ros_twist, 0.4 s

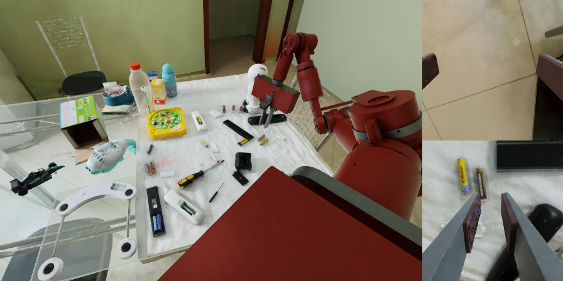R 387 -629 64, 2 15 -99, 99 -11 0, 19. L 196 435 -409, 25 0 -97, 0 -100 0, 94. Base. Head -46 45. Camera 95 -42 585, 51 -50 -70, -71 -71 -1

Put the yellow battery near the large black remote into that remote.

right_twist: {linear: {x: 0.000, y: 0.000, z: 0.000}, angular: {x: 0.00, y: 0.00, z: 0.00}}
right_gripper: {position: 0.018}
left_twist: {linear: {x: 0.000, y: 0.000, z: 0.000}, angular: {x: 0.00, y: 0.00, z: 0.00}}
left_gripper: {position: 0.094}
cmd_vel: {linear: {x: -0.044, y: 0.018}, angular: {z: 0.000}}
head: {pan: 0.00, tilt: 0.00}
